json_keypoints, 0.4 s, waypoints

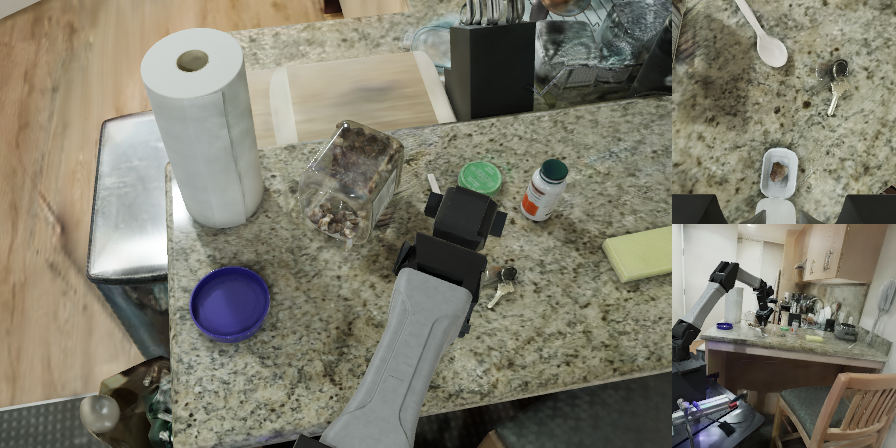R 496 81 86, 43 5 -90, 20 -98 4, 29. Camera 144 6 817, 47 30 -83, 55 -83 1
{"arm": {"points": [444.8, 74.8, 194.1, 491.1, 104.5, 84.7, 501.1, 56.8, 86.8]}}

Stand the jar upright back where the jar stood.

{"arm": {"points": [410.8, 85.5, 244.9, 483.4, 141.2, 162.8, 512.2, 98.0, 176.5]}}
